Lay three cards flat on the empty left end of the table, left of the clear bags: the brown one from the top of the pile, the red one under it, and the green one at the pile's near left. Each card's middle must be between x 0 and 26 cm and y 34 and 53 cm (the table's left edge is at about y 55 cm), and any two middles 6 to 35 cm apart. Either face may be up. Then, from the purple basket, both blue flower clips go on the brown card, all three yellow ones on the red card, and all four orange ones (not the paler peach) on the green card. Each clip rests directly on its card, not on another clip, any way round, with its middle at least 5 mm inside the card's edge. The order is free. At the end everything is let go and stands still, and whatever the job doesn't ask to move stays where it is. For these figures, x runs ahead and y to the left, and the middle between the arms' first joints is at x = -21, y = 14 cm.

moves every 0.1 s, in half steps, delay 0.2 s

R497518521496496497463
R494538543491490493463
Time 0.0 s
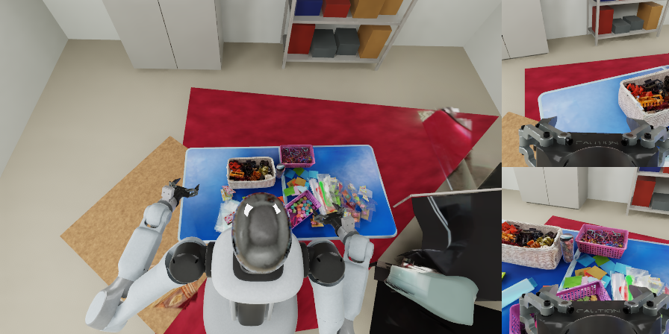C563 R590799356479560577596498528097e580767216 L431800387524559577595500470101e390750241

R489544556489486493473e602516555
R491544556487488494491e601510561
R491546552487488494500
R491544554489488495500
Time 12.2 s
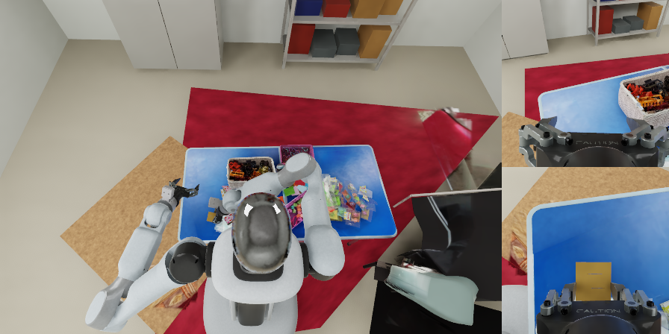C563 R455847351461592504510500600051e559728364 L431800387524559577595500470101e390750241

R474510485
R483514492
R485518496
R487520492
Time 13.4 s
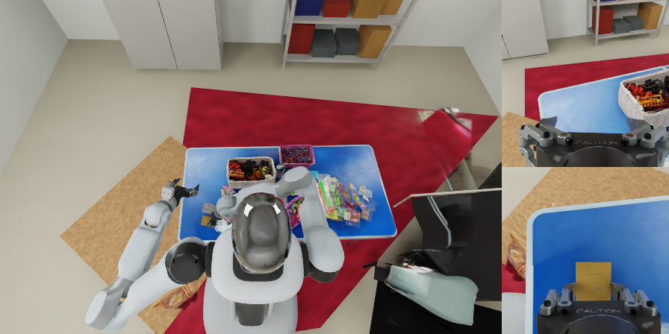C563 R447855348460591504508499600051e559746359 L431800387524559577595500470101e390750241

R496502499
hold
hold
hold
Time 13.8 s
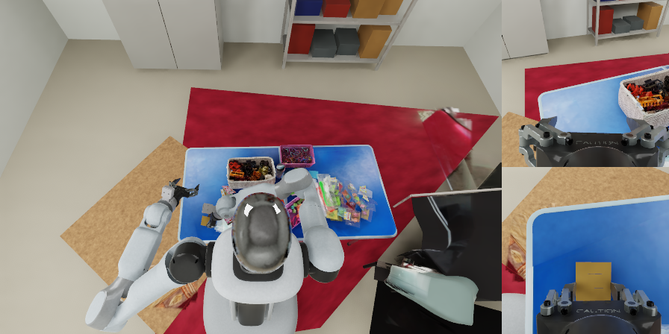C563 R446855347459591504508500600051e559748358 L431800387524559577595500470101e390750241

R497500496
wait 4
R498504500
R498508500
R500510500
R502510502
R502510502
R502512502
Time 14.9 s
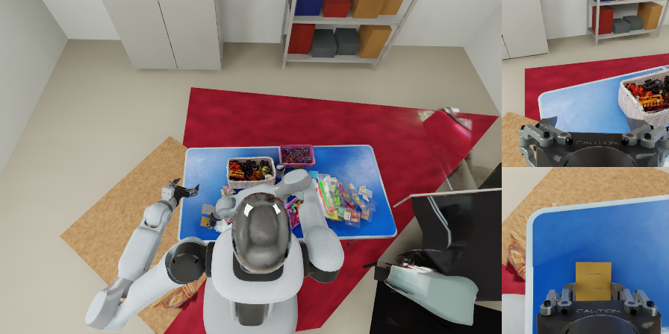C563 R446857347459591504508500600051e558749357 L431800387524559577595500470101e390750241

R502512500
R500512500
R500512500
R500500500
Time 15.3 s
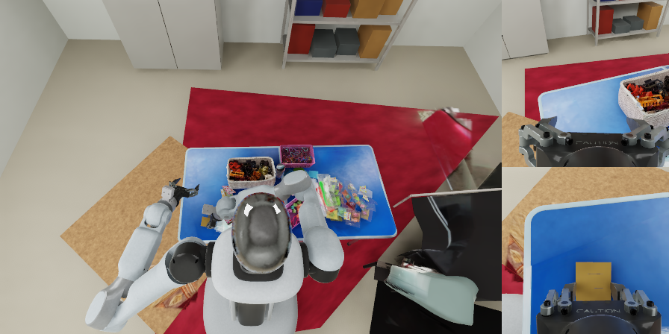C563 R446858348459591504508499600051e558751356 L431800387524559577595500470101e390750241

R500500500
hold
hold
hold
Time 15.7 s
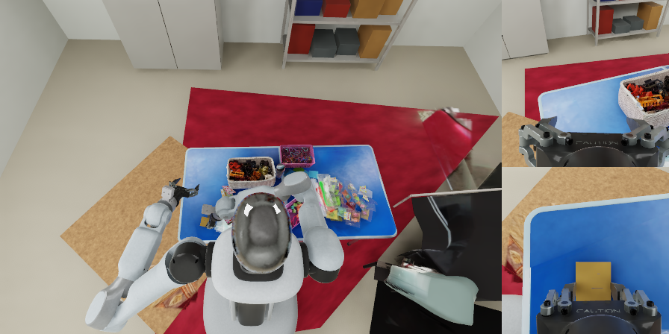C563 R445859347459591504508500600051e558752356 L431800387524559577595500470101e390750241

hold
R502502502500500502514
R502500502500500502512
R504502499500500500508
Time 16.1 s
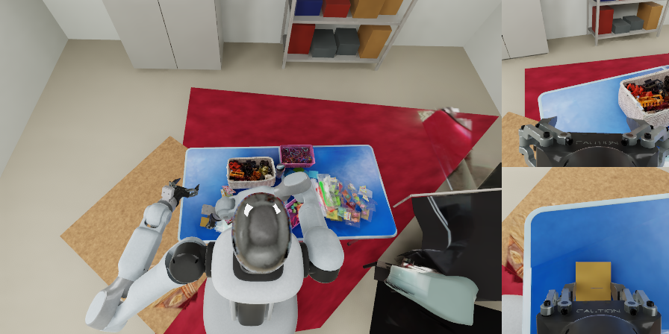C563 R445858348459591504508499600053e559752356 L431800387524559577595500470101e390750241

hold
hold
hold
hold
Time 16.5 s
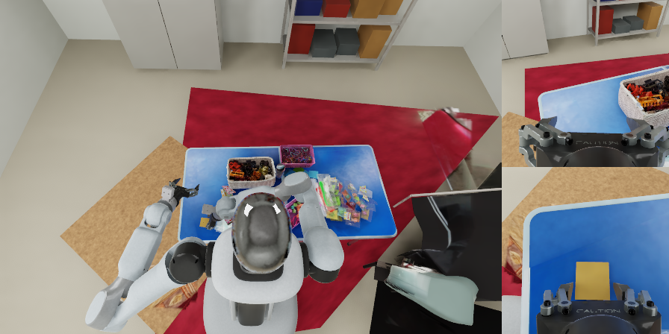C563 R445859348459591504508500600061e559752356 L431800387524559577595500470101e390750241

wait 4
R520460501
R541420503
R549416520500500498500e543414537
R554436527499498496500e535410534
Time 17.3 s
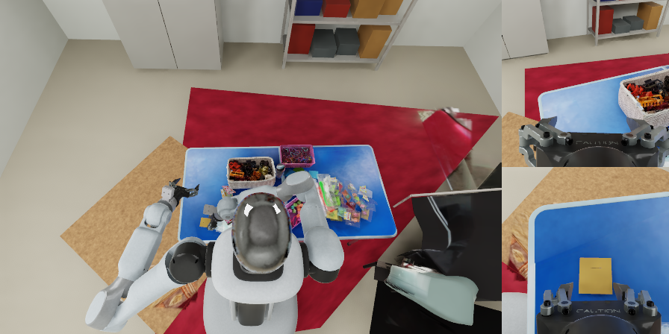C563 R451850347459591503509501600061e564745358 L431800387524559577595500470101e390750241

R559456537499500494500
R559466537
R557470535499500494500e528428514
R557472537499500494500e520418515
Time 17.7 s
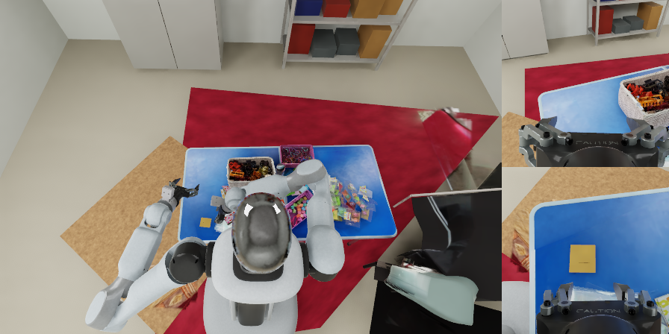C563 R461842353462592502509502600061e571732363 L431800387524559577595500470101e390750241

R560474540499500494500
R566482538499500494500
R565486536499500494500
R565490532499500494500e518434502
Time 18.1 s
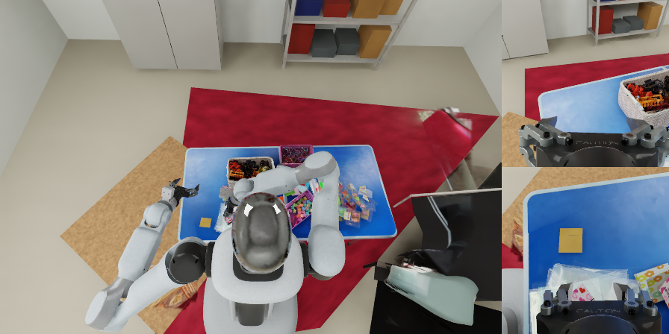C563 R475837360466594500508503600061e578718364 L431800387524559577595500470101e390750241

R567494533499502494500e510432501
R569496535499500492500
R569500533497500494500
R565502536499502494500
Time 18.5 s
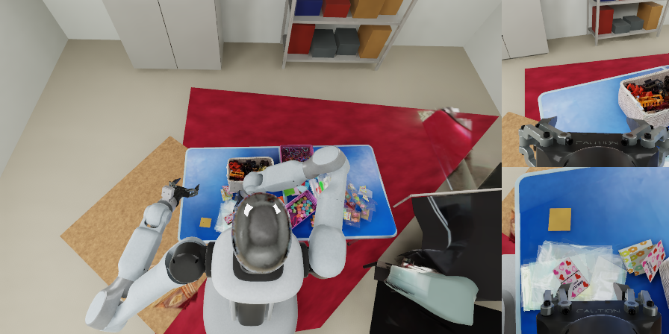C563 R487837364470595498508505600061e582710363 L431800387524559577595500470101e390750241

R568502537499504494500e507452495
R567502533499502494500e501448496
R572502539501500492500
R567502535
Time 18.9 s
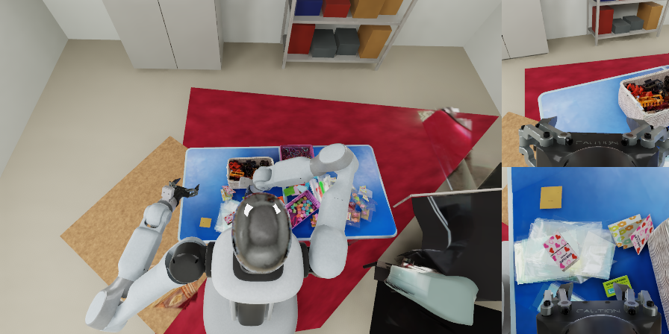C563 R502838371474596496509506599061e587703362 L431800387524559577595500470101e390750241

R568502537499502496500
R569502535499502494500e507472493
R568502537499502494500e501470496
R568502539499502494500
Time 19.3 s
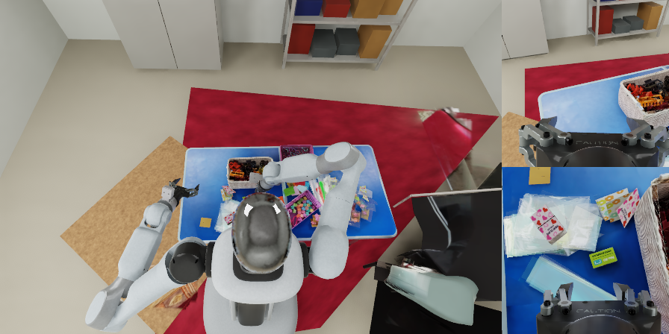C563 R514838375476597495509508599061e590698360 L431800387524559577595500470101e390750241

R568502539499502494500
R568500539499502494500
R566500540499502494500
R566500542501502494500
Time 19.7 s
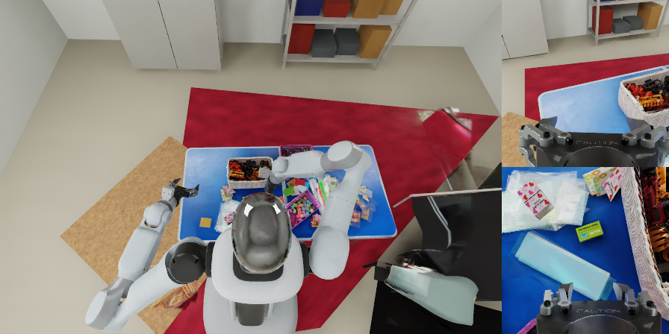C563 R529839382480598493510510599061e592695359 L431800387524559577595500470101e390750241

R568500541501502494500
R566500540499502494500
R566500542499502494500
R566498544499502494500
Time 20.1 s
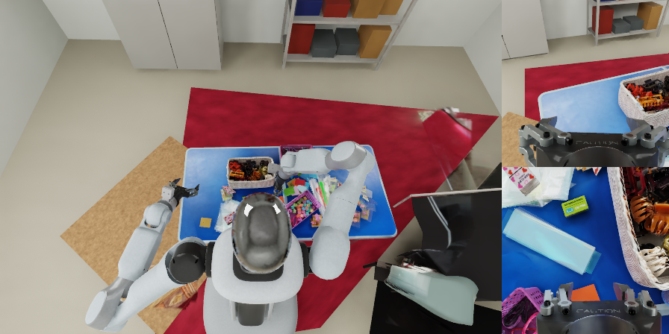C563 R542840388484598491511511599061e594694358 L431800387524559577595500470101e390750241

R569498545
R567498546499502494500
R566500544499502492500
R562500544499500494500e512516498
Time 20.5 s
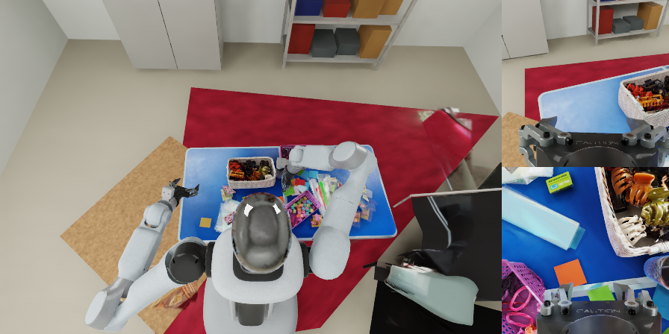C563 R556840395488599489512512599061e596695357 L431800387524559577595500470101e390750241

R564500542499502494500e514520498
R562500544499504496500
R560500544499502496500
R566502544499502494500
